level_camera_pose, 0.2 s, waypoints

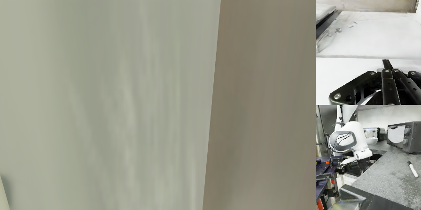R 81 691 816, -1 96 27, -99 3 -15, 0. Camera 546, 0 47 88, 100 0 0
R520673454499596527401503485000

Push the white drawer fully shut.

R519671458496596528401501485000
